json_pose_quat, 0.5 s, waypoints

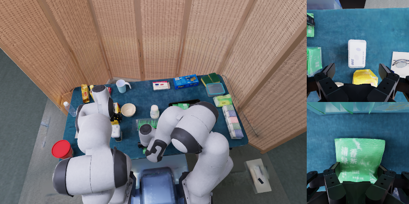R 224 67 18, 0 0 -100, 4 -100 0, 63. L 326 301 212, -12 0 -99, -10 100 1, 85. Camera -152 1 1215, 54 3 -84, 2 -100 -2
{"right": {"position": [0.224, 0.067, 0.018], "rotation": [0.002, 1.000, 0.022, -0.002], "gripper": 0.063}, "left": {"position": [0.326, 0.301, 0.212], "rotation": [0.060, 0.049, -0.997, -0.001], "gripper": 0.085}}

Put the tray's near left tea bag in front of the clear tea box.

{"right": {"position": [0.224, 0.067, 0.017], "gripper": 0.029}, "left": {"position": [0.325, 0.301, 0.212], "rotation": [0.060, 0.045, -0.997, -0.003]}}
